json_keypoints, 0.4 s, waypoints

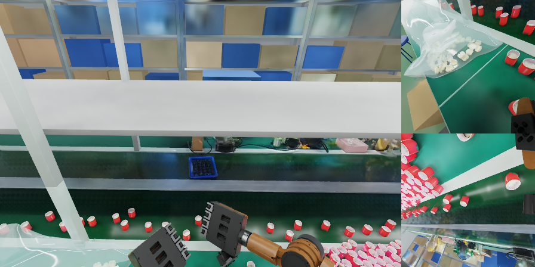R 590 -100 87, 46 -46 -76, -86 -43 -27, 11, tips -100 -80 143, -98 -114 141, -51 -98 130, -37 -90 43, -19 -109 35. L 444 125 88, 11 38 -92, 99 -4 10, 47, tips -97 75 148, -102 124 155, -77 140 150, -37 91 42, -18 109 34. Base. Camera 90 3 777, 89 0 -45, 0 -100 1
{"right": {"points": [533.9, -44.2, 178.0, 602.8, -93.1, 91.4, 576.4, -106.1, 83.2], "thumb": [-100.2, -79.9, 143.2], "index": [-97.8, -113.7, 140.9], "middle": [-51.0, -98.1, 130.0], "ring": [-36.8, -90.1, 43.4], "little": [-18.7, -108.9, 35.2]}, "left": {"points": [430.9, 79.8, 198.3, 477.6, 123.7, 91.4, 410.6, 126.5, 84.6], "thumb": [-96.8, 75.0, 148.3], "index": [-101.7, 124.4, 155.0], "middle": [-76.9, 140.1, 149.9], "ring": [-37.0, 90.6, 42.5], "little": [-18.5, 109.1, 34.3]}, "base": [0.0, 0.0, 0.000]}

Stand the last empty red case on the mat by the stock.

{"right": {"points": [514.0, -84.3, 178.0, 581.7, -133.7, 91.1, 557.6, -145.6, 83.5], "thumb": [-99.6, -80.1, 142.9], "index": [-98.2, -114.3, 141.3], "middle": [-50.8, -97.8, 129.9], "ring": [-36.9, -90.2, 43.3], "little": [-19.1, -109.3, 34.6]}, "left": {"points": [471.3, 83.9, 198.0, 517.0, 128.8, 91.3, 451.3, 131.5, 84.7], "thumb": [-97.2, 75.1, 148.3], "index": [-102.2, 125.1, 155.3], "ring": [-37.5, 91.0, 41.9], "little": [-18.5, 109.3, 34.6]}, "base": [0.0, 0.1, 0.008]}
